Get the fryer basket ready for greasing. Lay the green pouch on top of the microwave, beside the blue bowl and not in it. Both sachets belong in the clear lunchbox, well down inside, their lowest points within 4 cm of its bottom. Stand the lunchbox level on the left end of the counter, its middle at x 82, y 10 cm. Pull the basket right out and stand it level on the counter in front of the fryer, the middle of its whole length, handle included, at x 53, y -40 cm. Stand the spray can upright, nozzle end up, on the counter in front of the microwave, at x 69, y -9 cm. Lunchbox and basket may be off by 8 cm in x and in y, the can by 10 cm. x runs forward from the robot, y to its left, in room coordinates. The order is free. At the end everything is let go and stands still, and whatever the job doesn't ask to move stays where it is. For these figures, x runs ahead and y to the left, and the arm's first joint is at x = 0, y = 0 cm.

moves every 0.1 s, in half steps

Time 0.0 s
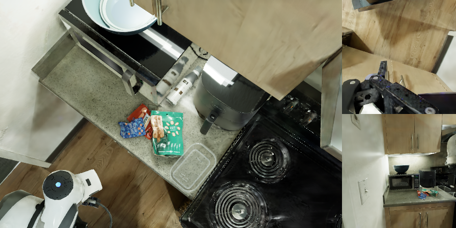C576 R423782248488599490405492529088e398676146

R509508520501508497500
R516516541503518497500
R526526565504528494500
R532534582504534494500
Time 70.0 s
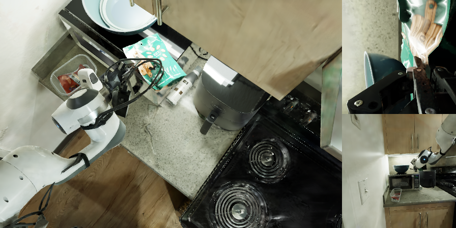C576 R473757364561532573481595473008e400691226

R486540540500496506492
R487540538501498508492
R487540536501498508492
R489540535501498508492
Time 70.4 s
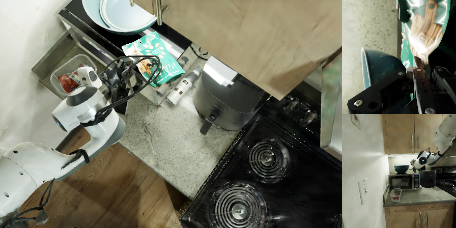C576 R472758367560532573482595473008e399693228

R487542536501498508492
R488540534501500508492
R491538528501500508492
R491534524499500509492
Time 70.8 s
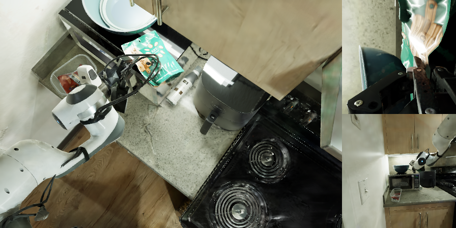C576 R471760368560532573482595473008e399694230

R492530522499498509492
R494528521498498507493
R494528519498498507493
R495526516
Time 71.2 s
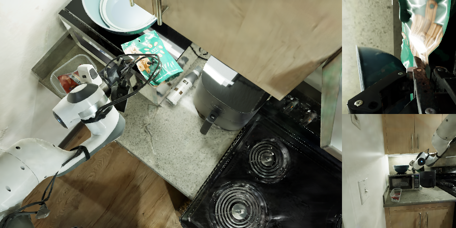C576 R471762370560534573480594473008e399696231

R496520514499498503525
R497510509501498502525
R499500504501500502523
R499498498501500502514
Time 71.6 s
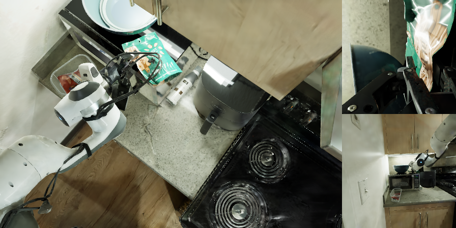C576 R471764372559534573479594473027e400698233

R499498496501500502505
R500498494
R501498496
R501498496
R499498496
R499498496
R499498496
R499498496
R499498496
R499498496
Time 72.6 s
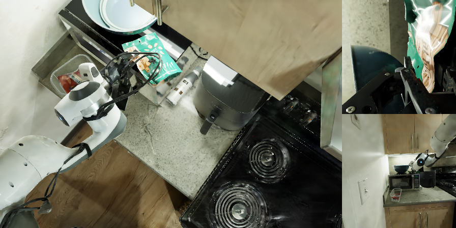C576 R471764372559535573478594473032e400698233

R499498496
R499500496
R499500496
R499502496
R499502496
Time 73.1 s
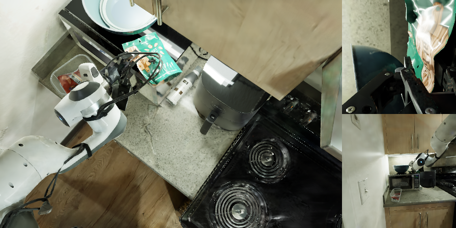C576 R471764371558535573479594473032e400697233

hold
hold
hold
hold
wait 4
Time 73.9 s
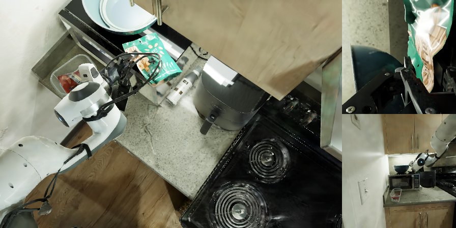C576 R470764371558535573478594473032e400697232

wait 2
R485498480
R468498460
R452498438
R443496424
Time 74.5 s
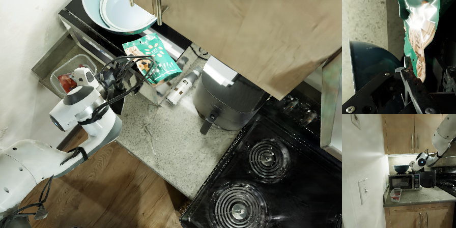C576 R467764368558535574479594472032e398694230

R441496412
R460496431
R466502425499510503500
R473506418499516504500
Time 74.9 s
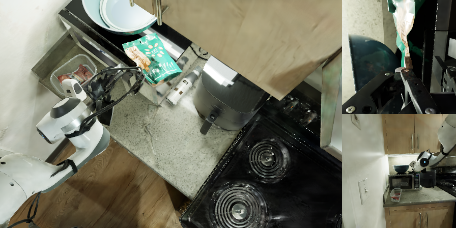C576 R457764358558535574477594473032e396686219

R469510407498520507500
R481520405494532513500
R496526405491540518500
R512532410488548521500
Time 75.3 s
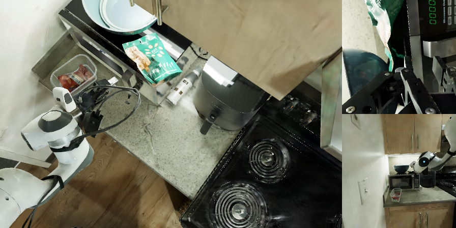C576 R452768346565541564466591477032e396681211

R518536416488548521500
R520538422487550523500
R520538426489550523500
R516536429489548523500
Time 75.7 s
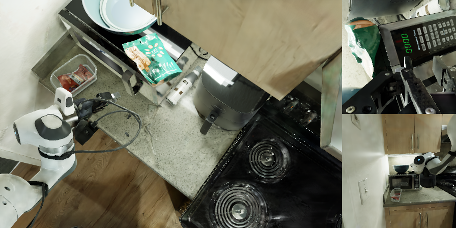C576 R453774335573552545450585484032e396679208

R515536432489548525500
R513536432489548525500
R514536434488548527500
R515536438491548528500
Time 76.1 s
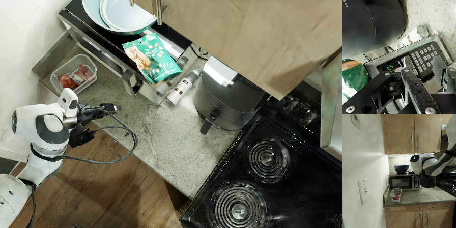C576 R454781324574563524436577495032e396679208

R519538443491546530500
R527540453496544533500
R534540463499542534500
R542542475504538539527
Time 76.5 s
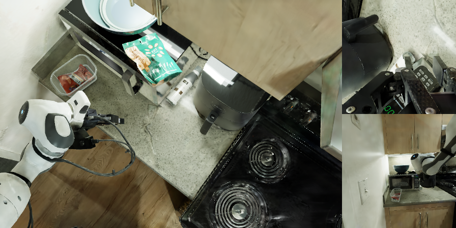C576 R455788315565576507424564510034e397679208

R548544486509536539527
R552546504514530542524
R556548515520526542516
R561550526525520542507
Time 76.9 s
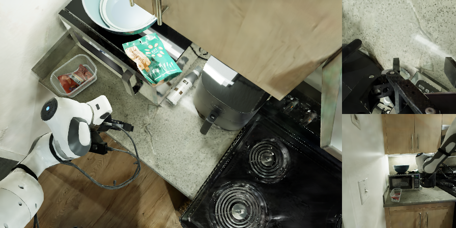C576 R460794312548588503415545527060e401680210

R565550531527518542500
R568552532529516543500
R570552533531516542500
R572550533532516540500
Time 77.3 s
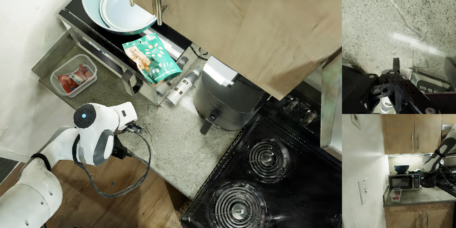C576 R467801314526596513410519540060e407682213

R575550534532516540500
R575550536532516538500
R578548539532516538500
R581550540534516537500
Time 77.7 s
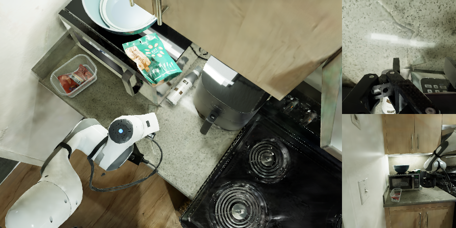C576 R474807316506596526413492548060e416685216

R584552542534516537500
R585554539534516539500
R585556539532518540500
R585556539533518542500
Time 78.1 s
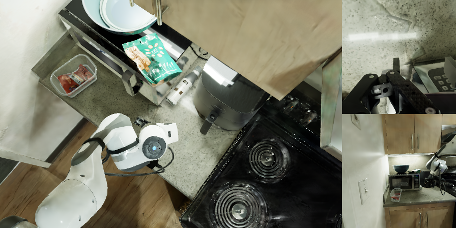C576 R481813319489591540421467552060e427690218

R586556543535518541500
R588554555534518533500
R592552566535520522500
R588548580530522509500
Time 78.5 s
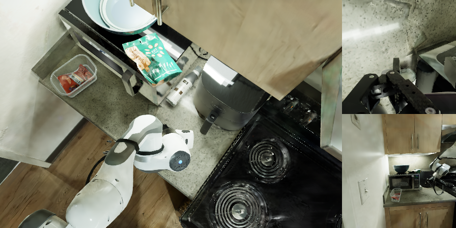C576 R490819324479581555432448551060e438698220

R582544587527522499500
R570536570520518496500
R567534562516518492500
R568532551516518491500
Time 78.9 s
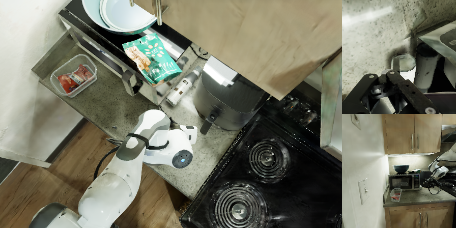C576 R495821334483576563435443551060e443705224

R568530547515518489500
R565532537511516490500
R563532530509516491500
R559530525509514491500
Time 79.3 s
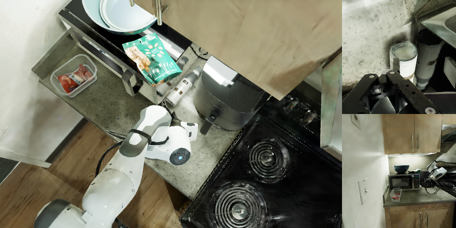C576 R498822340489573567435443551060e444709227

R555528520508514491500
R552528516508512493500
R551528515506512494500
R553530514506512494500
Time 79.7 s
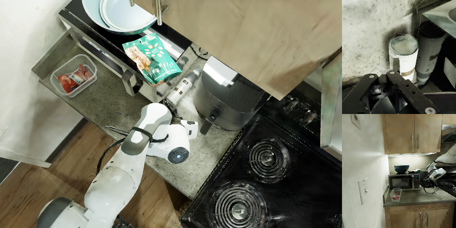C576 R500823343492572569435444551060e445711228

R550528511506512494500
R546528506504510494500
R542528501503508497500
R541526497503508497500
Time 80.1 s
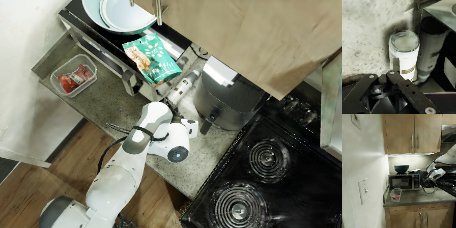C576 R501823345494571570435444551060e445713229

R540524495503508497500
R540524493503508497500
R534522495501506497500
R522516497
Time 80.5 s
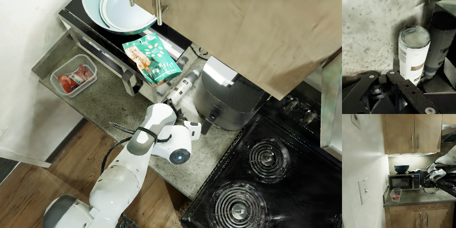C576 R505826344496571571436444553060e447715229

R511508503
R501500504
R497496503
R496496499
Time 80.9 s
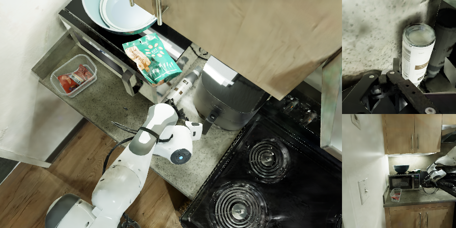C576 R507827344497570571436444553060e447716229

R495498497
R497498497
R497498497
R497498497
R497498497
R497498497
R497498497
R499512509497498497506
R500524519496494495506
R501534527494494494500
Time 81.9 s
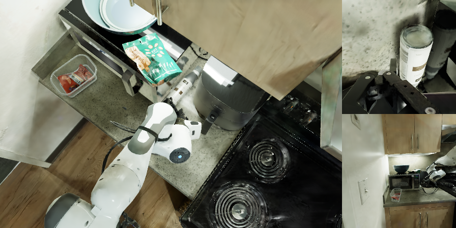C576 R505827346497571571435445552066e447717230

R506542532494496496500
R510546535
R512546536
R514544535
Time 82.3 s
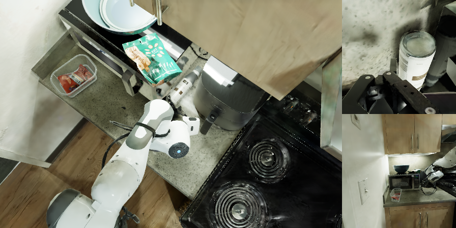C576 R504832349496572570433446551066e446722233

R514544535
R515542537
R515542537
R514534529
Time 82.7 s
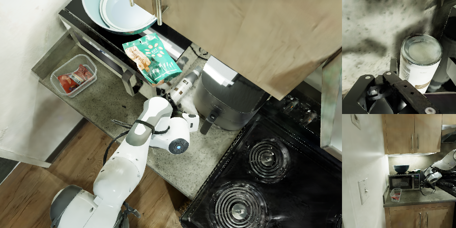C576 R504835353496572570433446551066e446727236

R513526521
R515518512
R513512508
R513512506
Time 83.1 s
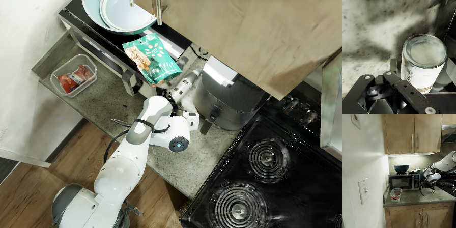C576 R505837355497572570433447552066e446730237

R508510506
R503510503500500500460
R501506502500500500460
R500502500500500500460
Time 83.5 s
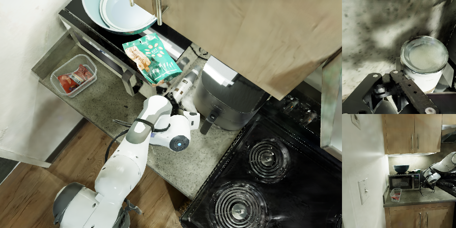C576 R506839356497572569434447552053e446732238

R501500497500500500460
R499500498500500500460
R499500498500500500460
R499500498500500500460
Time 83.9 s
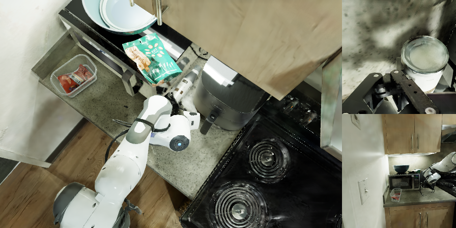C576 R506839356497572569434447553052e446731237

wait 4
R490488482
R480474466
R466462444491498499490
R452452425485498501490
R457452434487496500490
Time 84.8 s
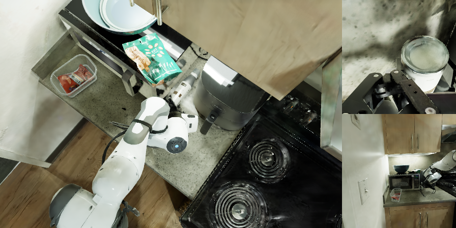C576 R504837351498574567433449555052e445726236

R456450430483496499490
R456454430481498500490
R456458432479498501490
R456462439481498500490
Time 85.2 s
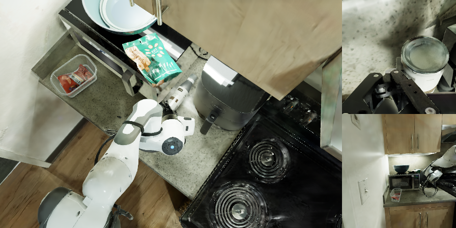C576 R500834344498580560432455558052e441717234

R461464448484498501490
R465468453486498503490
R469470458488498502490
R471472463491498503490
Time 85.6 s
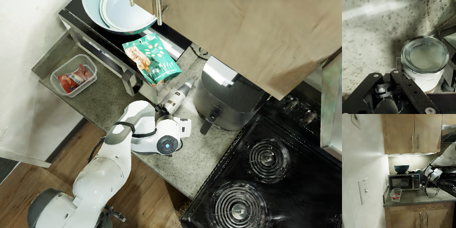C576 R497832339500584555432460561052e438712234

R472472467491498505490
R473472469493498504490
R473472469493496504490
R474474473495496504490
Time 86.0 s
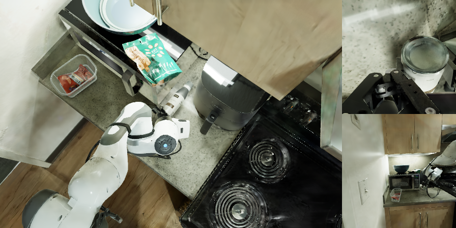C576 R496831336500585552432462562052e436710233

R476476479495498504490
R480478484
R481480487
R482480489
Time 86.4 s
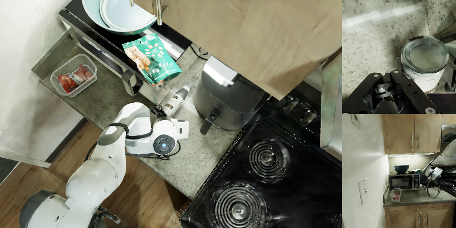C576 R495830335500586551432463563052e435708233

R484480489
R486480490
R489486493
R494492496
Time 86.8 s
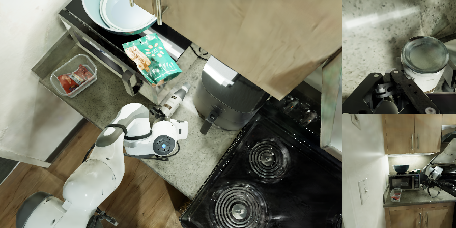C576 R493828334498586551432462563052e434706232

hold
hold
R501504502
R501504504
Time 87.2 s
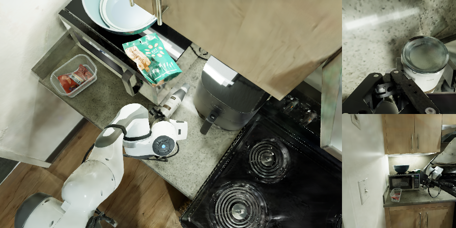C576 R493828333498586550432462563052e433706231

R503502503
R504502505
R503502503
R504502505
R504502505
R504502505
R505500484499492503490
R506498462496484506490
R509494434492472509490
R513486411491464511490
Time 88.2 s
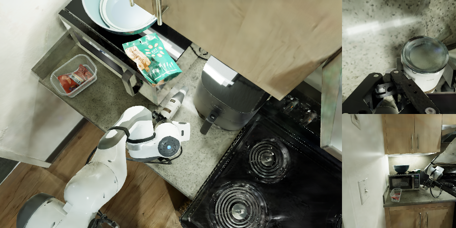C576 R494829329492588546428462559052e435705230

R509480415493466511490
R505474408493466511490
R498474406493462511490
R493478416494464508490
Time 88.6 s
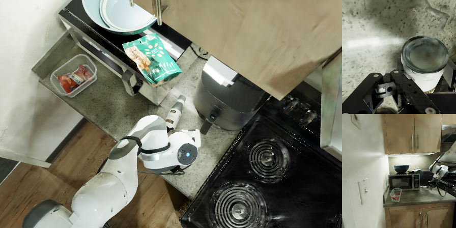C576 R497827315480590539422461549052e439702225

R492480412496458508490
R490482408498452507490
R487488416503446501490
R486494427508446497490
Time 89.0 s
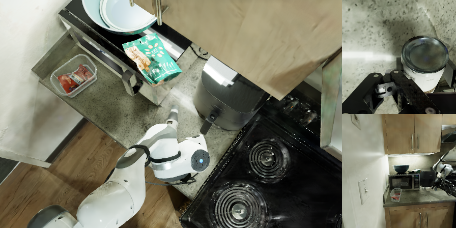C576 R497826303470590530414461532052e441700221

R480502448515446493490
R474506466520446489490
R470508479523446486490
R468508487525446485490
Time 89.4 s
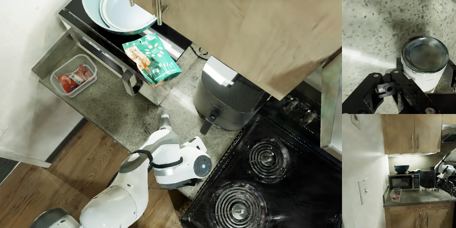C576 R495829297466590528407464506052e442700219

R473508490526448483490
R477508489528448482490
R479508488528450482490
R481508487528450482490
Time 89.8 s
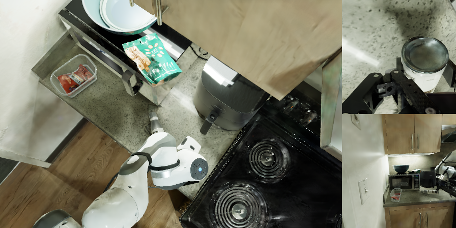C576 R493833295466590528407471478052e443700218

R482506491526456483490
R483506493527462485490
R484516497525474492490
R485528499525484498490
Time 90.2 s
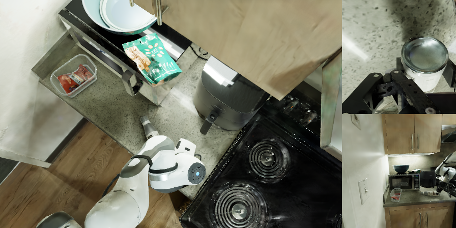C576 R491836293466589530411479460052e445700217

R490522501522492501490
R496516506517496501490
R498510507512498498490
R496508508509498497490
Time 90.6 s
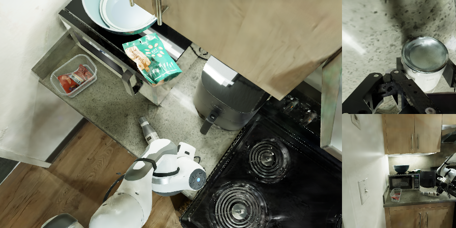C576 R490837293464587533412480457052e447700216

R496506508508498497490
R496506508508500497490
R497506505506500500520
R499504504504500501520
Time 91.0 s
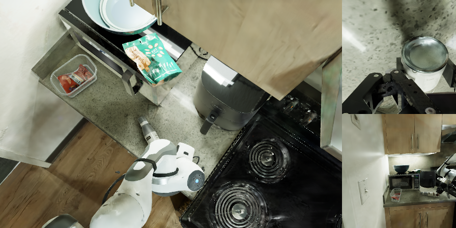C576 R490838293465587535412482456056e447700215

R501502502502500499520
R503500501502500499513
R501498502500500500505
hold
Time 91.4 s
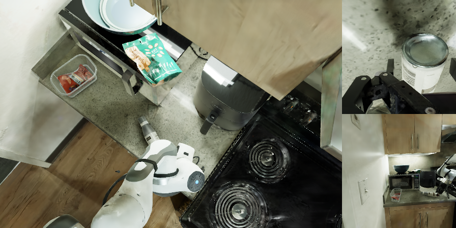C576 R490838294465586536412483456073e447701215

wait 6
R497500505492500494500
R495500510486498490500
R491502518474496479500
R491502524465496472500
R488502527460496467500
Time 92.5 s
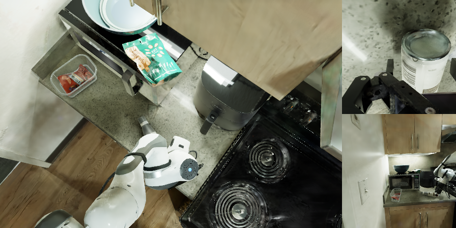C576 R488839296471592525412485455073e443701219

R489498529459496465500
R492498528458496463500
R498500526458498461500
R504502524460498463500
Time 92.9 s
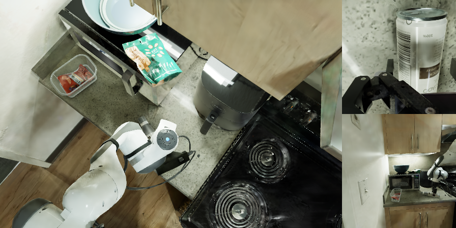C576 R485839300485599507412490454073e434701227

R505506522461498466500
R508508516468498473500
R513508513471500476500
R515508512472500478500
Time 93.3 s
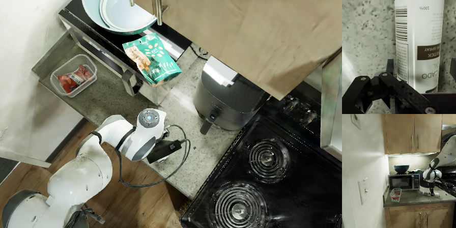C576 R482840304500600490412496453073e425704234

R515506512472500478500
R514504510479500482500
R513502513482500483500
R512502511482500483500
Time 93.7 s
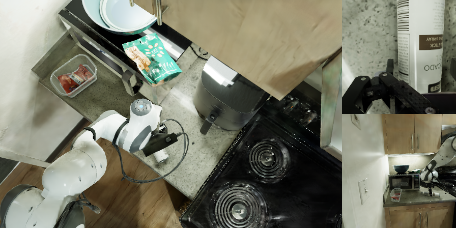C576 R482840306507598481412497453073e422708238

R515500506484500484500
R514498504487502487500
R513498502491502491500
R515496499494502494500
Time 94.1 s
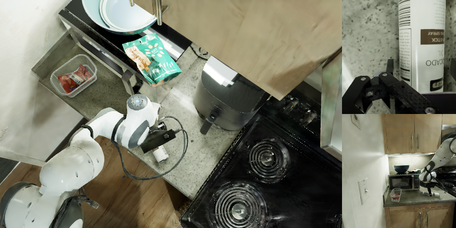C576 R482841306510597478412498452073e420710240

R515496499496502493500
R512496498496502493500
R508496499496502495500
hold
